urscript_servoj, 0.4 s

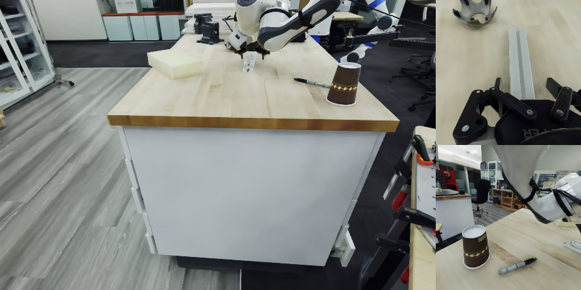R joints -36 66 29 -59 -82 129 -88, 788 -389 21, 24 -65 -72, -94 -35 1, 88. Camera 276 635 332, 47 -67 -57, -83 -56 -2
servoj([-0.6335, 1.1570, 0.5096, -1.0276, -1.4325, 2.2536, -1.5388])
rq_move(0)

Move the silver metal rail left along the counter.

servoj([-0.6230, 1.1731, 0.4954, -1.0008, -1.4458, 2.2773, -1.5416])
